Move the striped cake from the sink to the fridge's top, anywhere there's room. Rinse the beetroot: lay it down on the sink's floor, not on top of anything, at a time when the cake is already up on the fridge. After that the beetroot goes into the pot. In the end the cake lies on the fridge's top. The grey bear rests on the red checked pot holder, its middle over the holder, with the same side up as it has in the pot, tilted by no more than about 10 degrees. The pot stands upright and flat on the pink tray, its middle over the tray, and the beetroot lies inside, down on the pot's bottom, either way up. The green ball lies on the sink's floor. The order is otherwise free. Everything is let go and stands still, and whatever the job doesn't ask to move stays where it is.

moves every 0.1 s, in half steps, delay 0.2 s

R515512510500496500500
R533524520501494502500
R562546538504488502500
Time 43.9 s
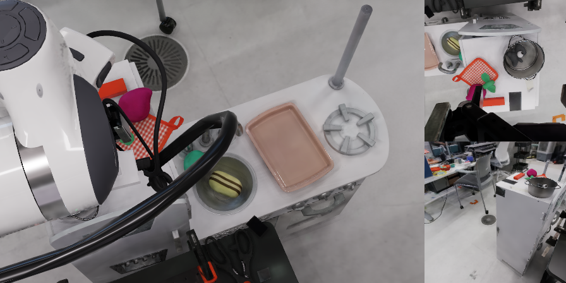C568 R450686321495600508404498473088e492616202

R586562556504484502500
R611582572506478503500
R626594581506476503500
R634602586506474503500
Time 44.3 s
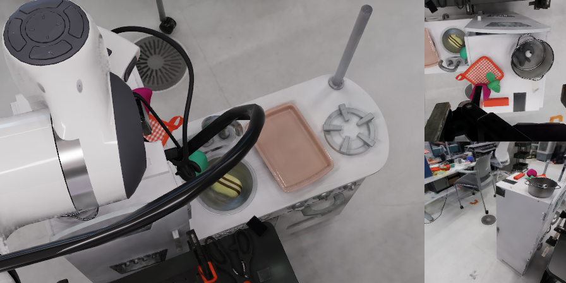C568 R457692326493599508405496469088e493615205

R637604589506472503500
R636606590508470502500
R632606592506470503500
R624612590507470505500
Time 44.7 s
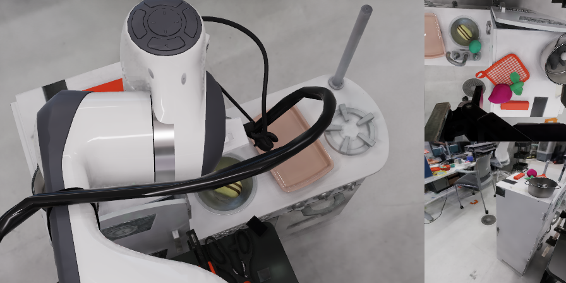C568 R477706338490599510410495457088e493614214

R620616590507470505500
R612628590507470505500
R608640585506470503500
R597654580508470502500
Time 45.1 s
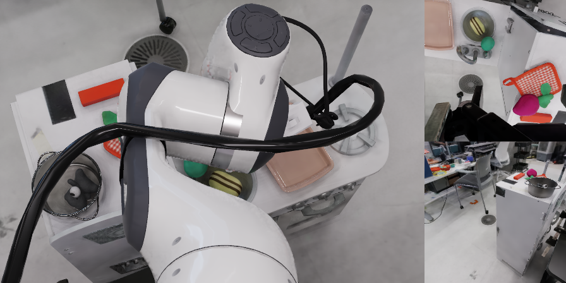C568 R496723348485598511417494445088e492614231

R589664573507468500500
R576676562507468500500
R564682555507468500500
R547688544508468502500
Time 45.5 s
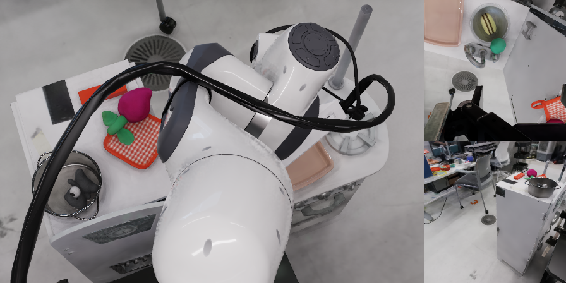C568 R509745356480597512426493433088e489619253

R536692537509470504500
R525694532509470504500
R521692527509472504500
R518692527511472503500
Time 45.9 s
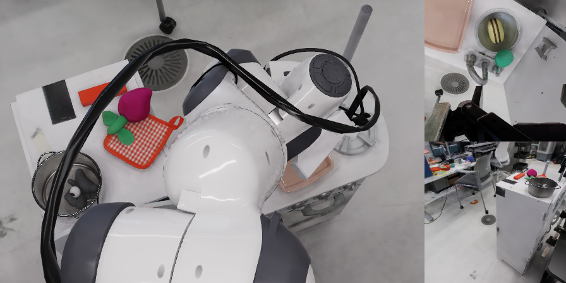C568 R516772359476597510437493423088e490632274

R515692526512472505500
R505692529511476503500
R499694533509482504500
R485682539508488502500
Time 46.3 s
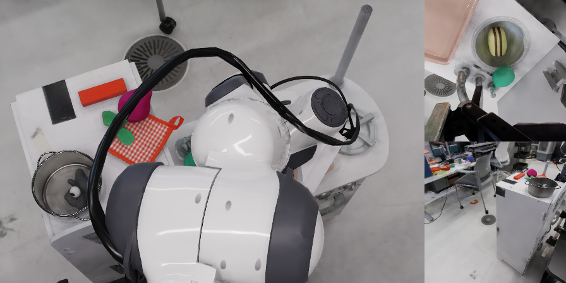C568 R517800359473596509448493415088e495649289

R476672542508494502500
R473646541507498500500
R475622540507500500500
R486586536507500500500
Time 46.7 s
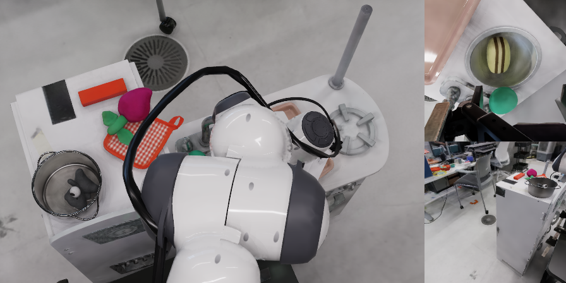C568 R514826360471595508454493411088e500668298

R494558534509500499500
R503530529507502500500
R506512522507502500500
R506502518506502499500
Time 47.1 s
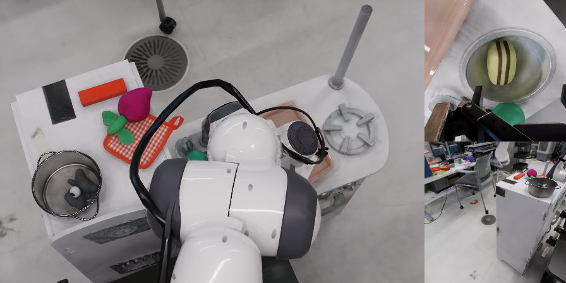C568 R510840363471595508455494411088e501681301

R505500513
R504500511
R503500510
R502500508
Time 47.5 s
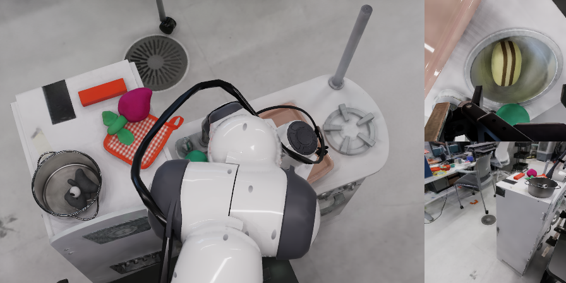C568 R511841364471595509455495411088e501683302

R502502503
hold
hold
hold
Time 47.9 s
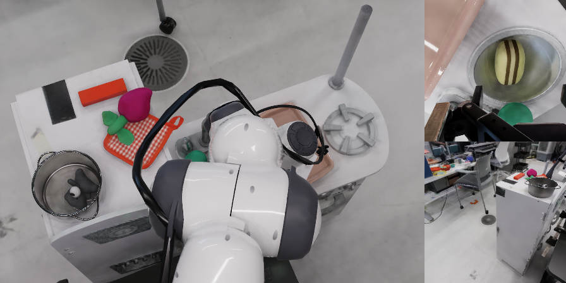C568 R511841365471595511454496411088e501683302

hold
hold
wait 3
R492518502500500500490
R484536505500500500490
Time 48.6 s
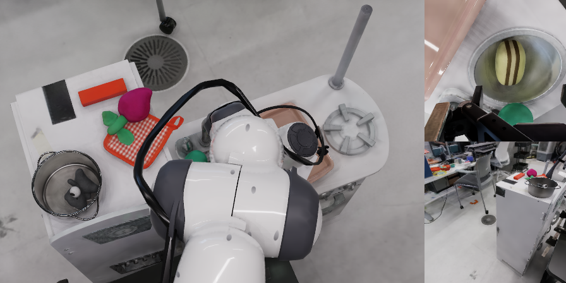C568 R511841365471595511454496411088e501683302

R473568509500500500476
R468592512500500500485
R469600514500502500487
R474598515
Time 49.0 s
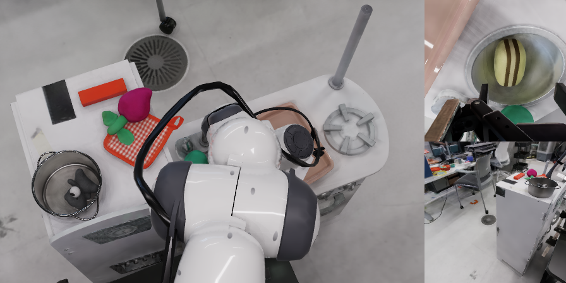C568 R508845366471595511455496411071e501688302

R481582516
R487564517
R489550518
R489544518
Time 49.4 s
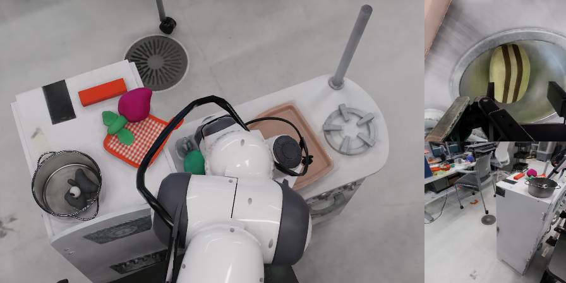C568 R504858366470595511455496411063e501700302

R490538515
R490536511
R492526507
R496518505
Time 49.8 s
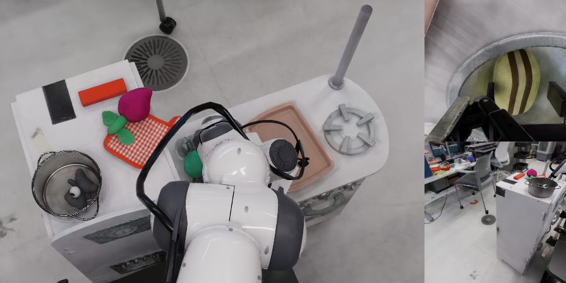C568 R503864368470594513454497411063e500706302

R498510504
R498504501
R498502501495500496460
R497502499494500497460
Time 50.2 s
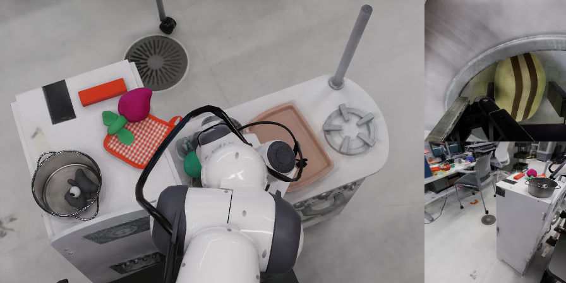C568 R502866368470594513454497411063e499709301

R497502499495500496460
R497504495496498498460
R498504492497498499460
R501504495498500501460
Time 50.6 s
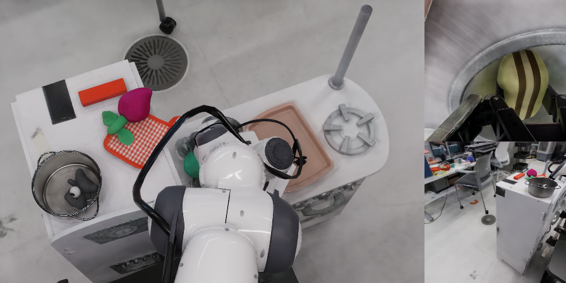C568 R502866369471595512454497411045e499710302

R502502496498500501460
hold
hold
hold
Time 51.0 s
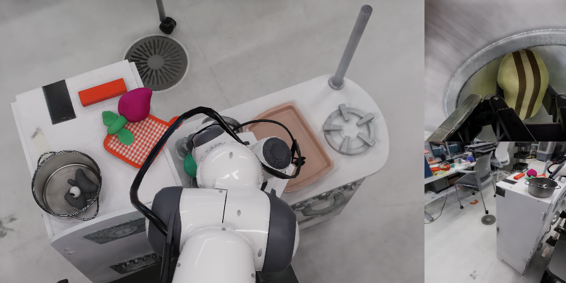C568 R502867369472595511454497411045e498710302

hold
hold
hold
hold
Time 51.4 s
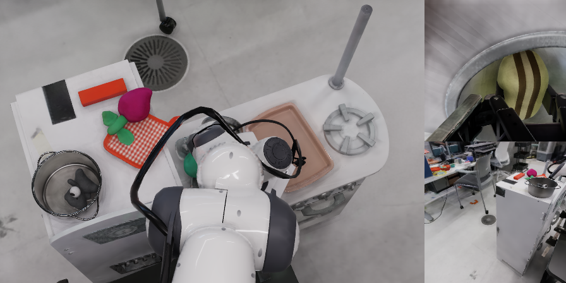C568 R502867368471595511454496411045e498710302

hold
R505478497
R511458496
R524420490
R533382485
R541338479
R541306471
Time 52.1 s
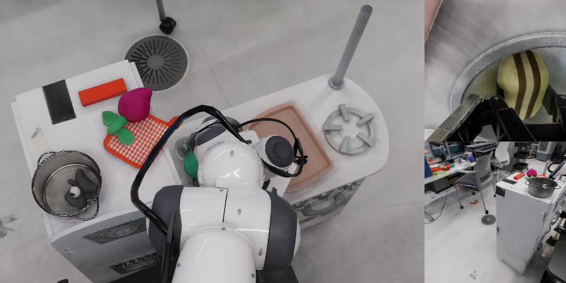C568 R504864369472595511454496411045e498707302

R526284466499500503490
R510274462498504504490
R491270461498506504490
R480272461498510504490
